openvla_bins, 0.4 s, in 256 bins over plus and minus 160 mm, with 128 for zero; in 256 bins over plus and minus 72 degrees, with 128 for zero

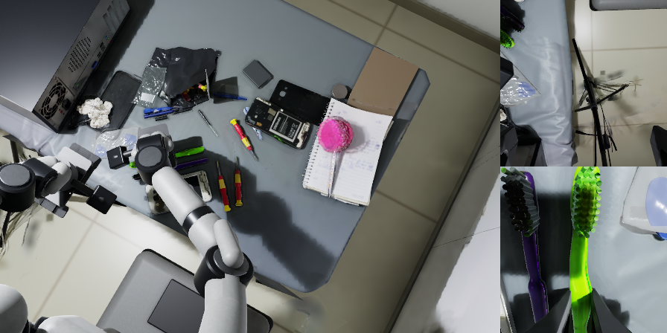R -203 -21 1462, 1 21 98, -25 -95 21, 13. L -351 39 1270, 1 23 97, -51 84 -19, 89. Camera 1438, -1 -21 -98

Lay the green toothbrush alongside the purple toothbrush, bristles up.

127 128 127 128 127 128 85 128 128 128 128 128 128 253
